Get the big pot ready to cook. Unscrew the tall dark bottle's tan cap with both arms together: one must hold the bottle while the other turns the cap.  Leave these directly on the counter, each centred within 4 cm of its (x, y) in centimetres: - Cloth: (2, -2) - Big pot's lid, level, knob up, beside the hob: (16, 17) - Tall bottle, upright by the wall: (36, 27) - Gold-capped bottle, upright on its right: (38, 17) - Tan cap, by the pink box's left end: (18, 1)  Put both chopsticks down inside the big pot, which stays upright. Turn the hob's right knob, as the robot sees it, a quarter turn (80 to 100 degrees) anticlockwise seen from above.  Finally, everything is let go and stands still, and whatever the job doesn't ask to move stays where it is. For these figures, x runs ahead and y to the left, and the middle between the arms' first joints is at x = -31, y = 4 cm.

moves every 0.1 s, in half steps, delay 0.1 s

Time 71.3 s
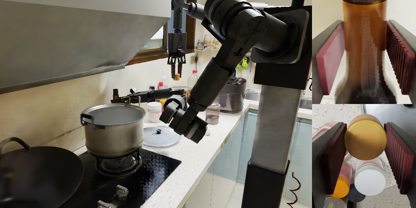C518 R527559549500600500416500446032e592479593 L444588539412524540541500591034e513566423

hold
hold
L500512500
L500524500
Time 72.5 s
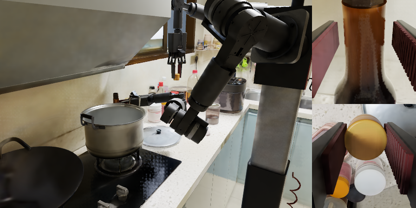C518 R527559549500600500416500446032e592479593 L444593539411524540541500591047e514566423

hold
hold
L512500495500500500510
L521496490500500500510
L526496488500500500507
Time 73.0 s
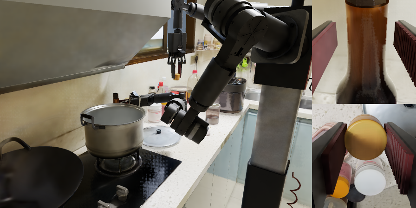C518 R527559549500600500416500446032e592479593 L445592538411524540541500591055e515566422

L526496488
L523496489
L521498490
L520498492
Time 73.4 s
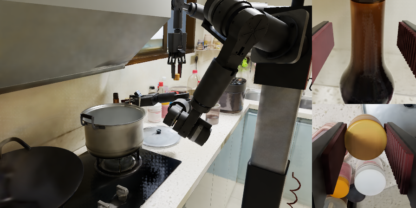C518 R527559549500600500416500446032e592479593 L450592535411524539541499591056e516567421

L519498494
L516498495
L511498496
L511490496
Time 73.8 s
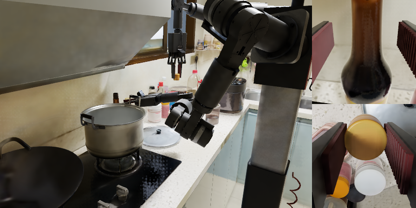C518 R527559549500600500416500446032e592479593 L453591534411524540541500591056e518568420

L514482494
L517478493
L517478493
L514482494e492498498
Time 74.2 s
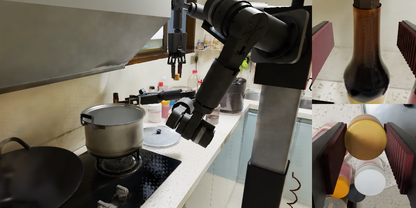C518 R527559549500600500416500446032e592479593 L456587533411524539541500591056e518568419

L508492497e491496500
L502496501
hold
hold
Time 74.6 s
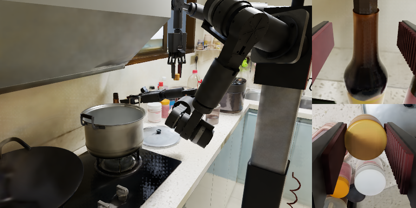C518 R527559549500600500416500446032e592480593 L457586533411524540541500591056e517568419

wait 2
R497508501498504499490e499506502
R490534506498516499490e498520504
R482568513498532499490e496538507
R480602521498544499490e497554510
R482626527498552499490e500566513
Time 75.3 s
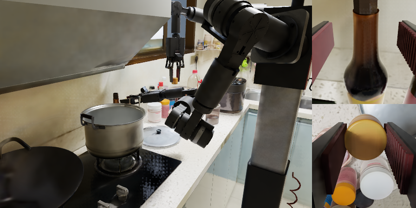C518 R524570551500600498406499466032e591486594 L457586533411524540541500591056e517568419

R487644531500556500490e503576513
R494654535500558500490e506582510
R503656535499558497490e510584507
R512652535501556498490e512580504
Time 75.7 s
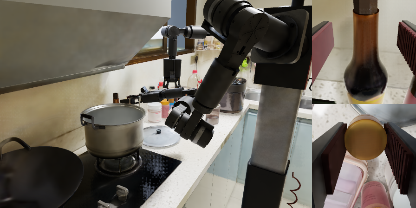C518 R521601558499600498401500510032e593501596 L457586533411524540541500591056e517568419

R518638531501552498490e515572505
R522616527501542498490e514560503
R521590520501530498490e513546502
R514554512501518498490e509528500
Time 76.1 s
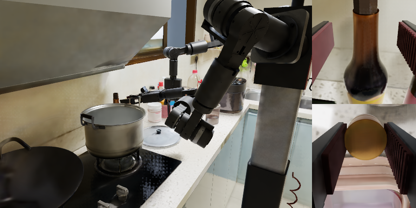C518 R525625564500600499409500542032e595513597 L457586533411524540541500591056e517568419

R506522505501508498490e503510499
R502504501
hold
hold
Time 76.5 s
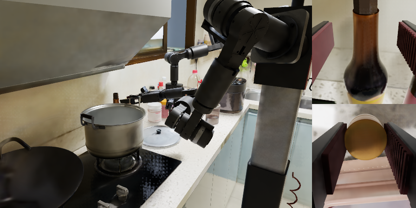C518 R526629565501600500411501545032e596516596 L457586533411524540541500591056e517568419

hold
R500512500
R500524500
R500526500
R501518498
R501514498
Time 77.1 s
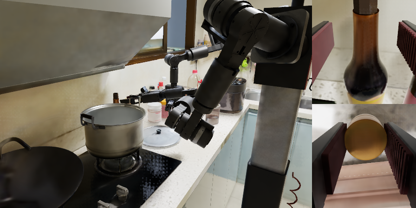C518 R526632565501600500411501545032e596517595 L457586533411524540541500591056e517568419

R500514500
R502508501500498500514
R501502498500500500514
R500502500500500500513
